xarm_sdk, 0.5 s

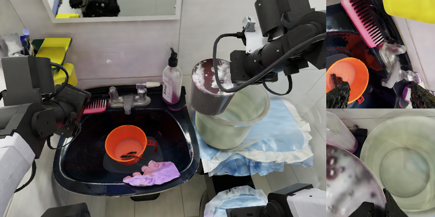R 304 -162 327, 56 11 -82, 2 -99 -12, 9. L 274 239 273, 71 -1 -71, 63 -44 64, 63. Camera -52 52 667, 61 -6 -79, -8 -100 1
right.set_servo_cartesian([304.3, -162.2, 326.6, -171.7, -33.6, -3.4])
right.set_gripper_position(78)
left.set_servo_cartesian([274.1, 239.0, 273.5, 138.0, -17.7, 70.6])
left.set_gripper_position(568)

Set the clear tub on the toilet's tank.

right.set_servo_cartesian([322.3, -227.0, 308.5, -171.1, -30.8, -7.3])
right.set_gripper_position(0)
left.set_servo_cartesian([289.6, 252.2, 233.0, 135.1, -13.5, 85.6])
left.set_gripper_position(629)
